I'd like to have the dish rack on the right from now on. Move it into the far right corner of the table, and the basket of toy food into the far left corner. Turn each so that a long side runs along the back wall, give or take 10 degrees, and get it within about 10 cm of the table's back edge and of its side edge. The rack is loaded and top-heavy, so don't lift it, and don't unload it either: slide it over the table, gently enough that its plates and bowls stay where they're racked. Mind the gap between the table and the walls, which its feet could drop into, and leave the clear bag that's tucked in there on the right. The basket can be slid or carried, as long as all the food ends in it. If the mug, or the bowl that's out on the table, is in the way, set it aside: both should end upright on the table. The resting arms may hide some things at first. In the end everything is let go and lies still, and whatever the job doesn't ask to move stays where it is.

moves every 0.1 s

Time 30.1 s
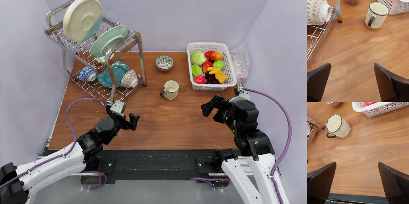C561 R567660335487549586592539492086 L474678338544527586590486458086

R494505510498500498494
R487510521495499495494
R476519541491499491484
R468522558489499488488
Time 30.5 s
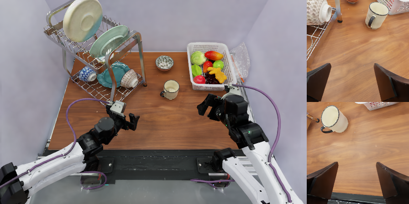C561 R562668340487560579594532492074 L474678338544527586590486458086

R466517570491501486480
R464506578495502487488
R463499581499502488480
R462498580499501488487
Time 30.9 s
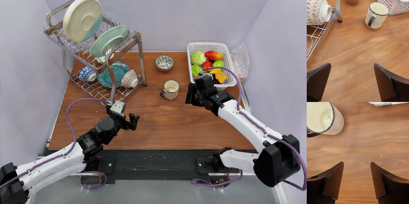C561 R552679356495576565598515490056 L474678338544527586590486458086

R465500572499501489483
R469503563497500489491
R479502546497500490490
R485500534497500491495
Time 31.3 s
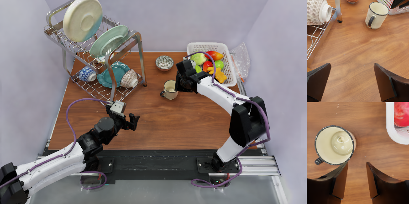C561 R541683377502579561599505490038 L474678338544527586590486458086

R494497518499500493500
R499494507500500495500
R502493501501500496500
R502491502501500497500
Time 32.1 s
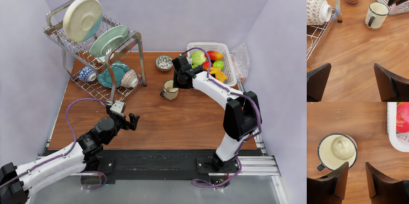C561 R539683382506580560599500490035 L474678338544527586590486458086

hold
hold
hold
hold
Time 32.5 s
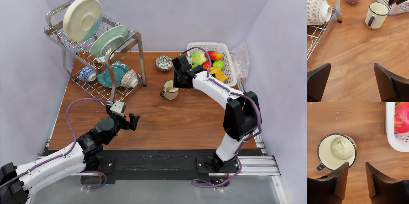C561 R539682382507580560599499490035 L474678338544527586590486458086

hold
R499511505
R499521508
R499521508
R500523509
R501522507
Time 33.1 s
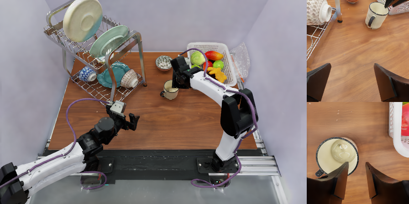C561 R538686384507580560600498490035 L474678338544527586590486458086

R502523506
R502524504
R502520502
R502517503
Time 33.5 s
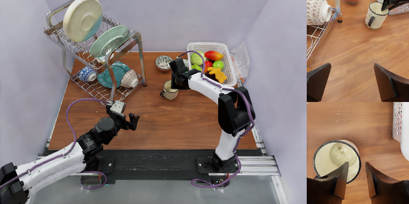C561 R538691385507580560600498491035 L474678338544527586590486458086

R503516503
R503517502
R504519501
R505518501
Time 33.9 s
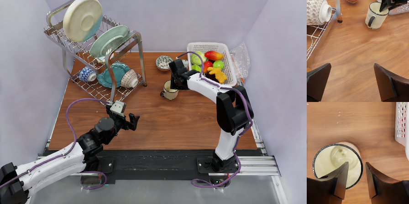C561 R537693387507579560600498491035 L474678338544527586590486458086

R505515500499500501465
R505512499499500501465
R506510498499500501477
R505510497499501501495
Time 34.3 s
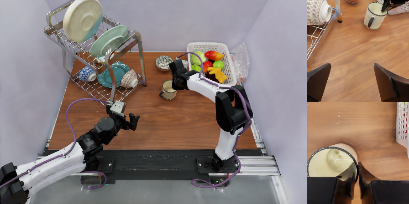C561 R537694387507579561600498491006 L474678338544527586590486458086

R505510497499501501495
R505510497499501501495
R505510497
R505510496
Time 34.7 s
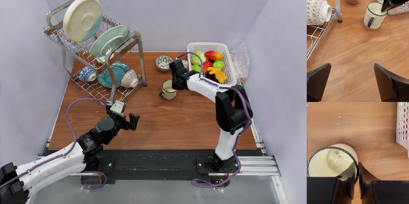C561 R537694387506579561600499492006 L474678338544527586590486458086

R505510496
R505510496
R505510496
R505510496
R505510496
R505510496
R508500493
R510491490
R517478479
R525466469498502500495
R532465459499505501495
R533465459501507502495
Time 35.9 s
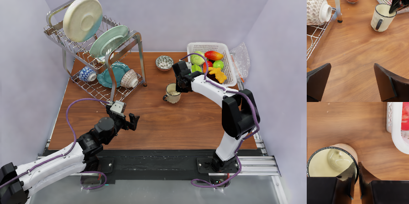C561 R543690378509582557599495491006 L474678338544527586590486458086

R531471463504509503495
R531478465504510503495
R532484466505512503495
R534485466505513504495
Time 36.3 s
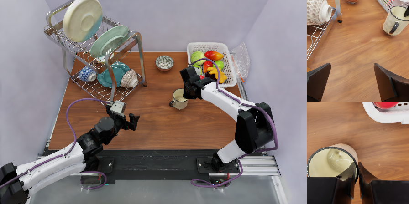C561 R551687366513582555599494486006 L474678338544527586590486458086

R526485478506511504495
R527484480506511504495
R529486481506511503495
R535489475506512503495
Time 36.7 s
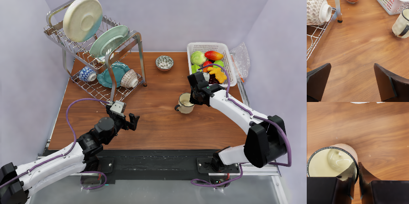C561 R559686358516582555598495479006 L474678338544527586590486458086

R529489481505510503495
R531488482506510503495
R532489484506509503495
R538491479505510502495
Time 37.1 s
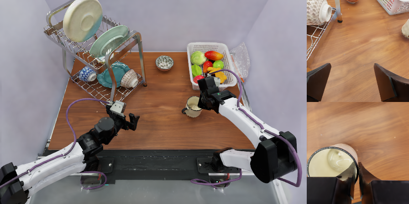C561 R569685351521581554595496470006 L474678338544527586590486458086

R530491484504507502495
R528491484504506502495
R528494483503505503495
R535496478503506503495
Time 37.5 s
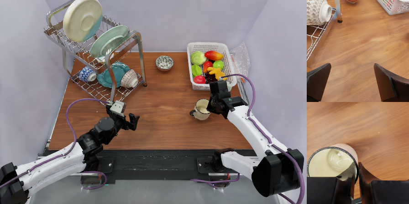C561 R580684345526581553592496462006 L474678338544527586590486458086

R527495482503504503495
R526494483503503502495
R526495484503503502495
R533496480503504503495
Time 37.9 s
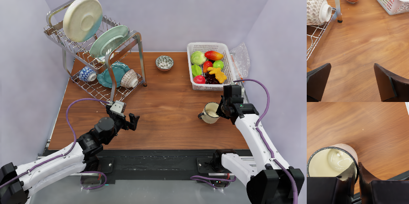C561 R590683339529581551589496455006 L474678338544527586590486458086

R526496484503503502495
R524496484503502502495
R523497485503501502495
R529498481503502503495
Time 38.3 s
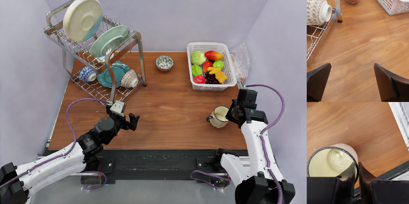C561 R600683332532581549586497449006 L474678338544527586590486458086

R525497485504502502495
R523496487504500501495
R522496488505498501495
R529496485505500502495
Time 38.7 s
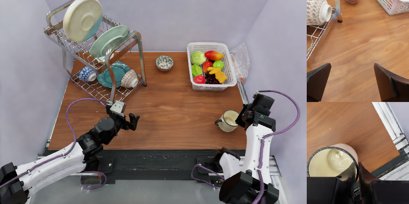C561 R610683326535582545582497442006 L474678338544527586590486458086

R523496489505500501495
R522498491505498501495
R523500492505498501495
R525501493506499501495
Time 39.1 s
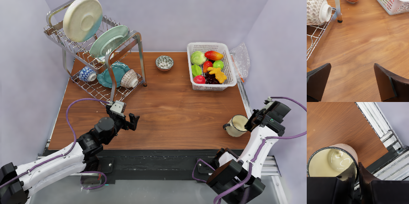C561 R619684318537583542578497437006 L474678338544527586590486458086

R526506493506499500495
R519509501507495498495
R515511505508493498495
R511507508508494498495
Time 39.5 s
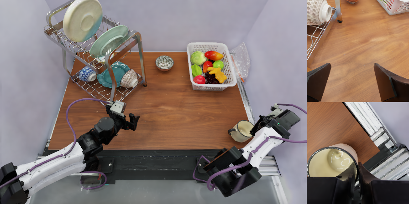C561 R625688314536584540577498436006 L474678338544527586590486458086

R509504510508495498495
R508503512508495497495
R506505512508496498495
R505505510508497498495
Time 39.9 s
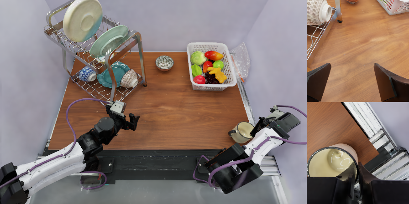C561 R626691314536584542578497438006 L474678338544527586590486458086

R504504510508498498495
R504503511508498498495
R504501511508498498495
R503500511508498498495
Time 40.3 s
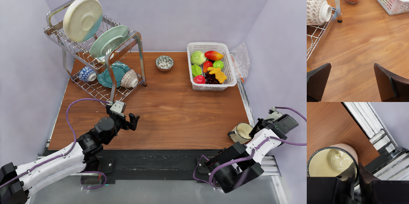C561 R626694314536583542578497438006 L474678338544527586590486458086

R503500511507498499495
R502500510507498499529
R501500508506498500529
R500499507506499500526
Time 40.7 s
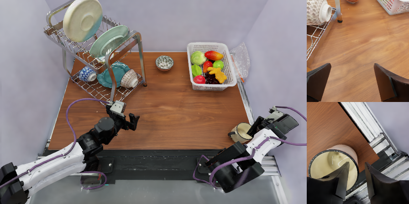C561 R628693315537581545579497438033 L474678338544527586590486458086

R498501505505499501500
R497502504504499501500
R497502504504499501500
R497502503503499501500
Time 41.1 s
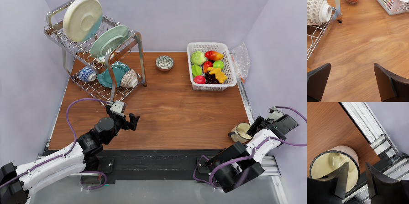C561 R627694316537581546579499439034 L474678338544527586590486458086

R498500502
R500499502
hold
hold
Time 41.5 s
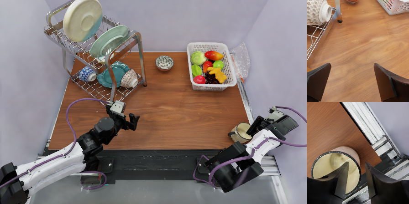C561 R627694316536580548580500440034 L474678338544527586590486458086

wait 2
R498488497
R497476496
R489459498500499500500
R484445502501497499500
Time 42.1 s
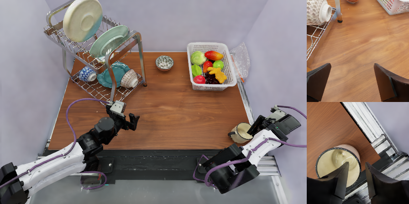C561 R627688316538579549579500439034 L474678338544527586590486458086

R464454519502491498500
R444473533503486499500
R428492543502483500500
R430498543502486499500
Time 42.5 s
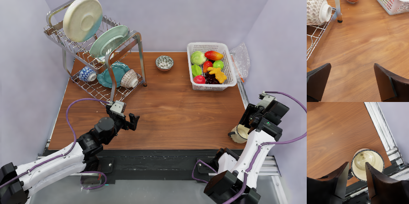C561 R609677328528573562591499459034 L474678338544527586590486458086

R437503541501491498500
R444501544503494495500
R449498549505495493500
R450496553507495492500
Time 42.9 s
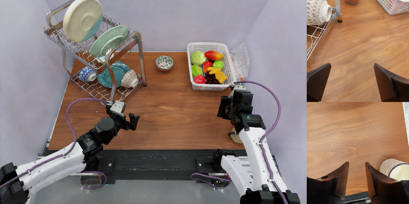C561 R586679341516573567598497481034 L474678338544527586590486458086

R450491557510495492500
R448484561513493493500
R444476566516492494500
R441471570518490494500
